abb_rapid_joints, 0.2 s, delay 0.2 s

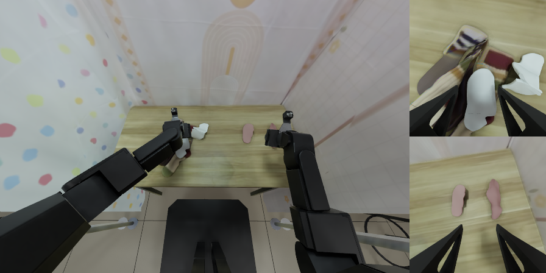R joints 2 11 -1 -104 -8 -10 68, 506 -281 125, 55 -8 -83, -14 -99 1, 61. L joints 25 -19 -53 82 39 54 -57, 566 156 58, 40 7 -91, 16 -99 0, 76. Torso joints 20. Base. Camera 220 23 629, 50 0 -87, 1 -100 0
T_ROB_R: MoveAbsJ [1.5,10.6,-0.7,-103.6,-8.4,-9.7,68.1], vmax, fine, tool0;
T_ROB_R: g_MoveTo 60.8;
T_ROB_L: MoveAbsJ [25.3,-19.2,-53.0,82.4,38.5,53.7,-57.0], vmax, fine, tool0;
T_ROB_L: g_MoveTo 75.5;
Set_torso [20.0];
Set_base [0.0,0.0,0.0];

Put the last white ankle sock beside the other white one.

T_ROB_R: g_MoveTo 61.9;
T_ROB_L: MoveAbsJ [25.3,-16.7,-51.3,75.1,40.9,50.1,-53.4], vmax, fine, tool0;
T_ROB_L: g_MoveTo 76.5;
